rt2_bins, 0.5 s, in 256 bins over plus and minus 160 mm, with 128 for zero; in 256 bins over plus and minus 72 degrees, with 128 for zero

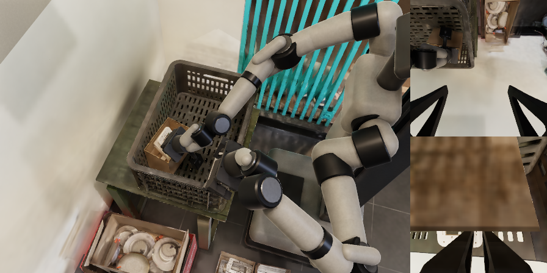R 555 156 673, 67 -15 -72, 21 98 0, 12. L 347 316 925, 55 -2 -84, 2 100 -1, 89. Camera 265 661 1702, 14 -49 -86, -96 -29 0

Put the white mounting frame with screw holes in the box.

0 127 129 126 128 128 128 255 128 128 128 128 128 128 2
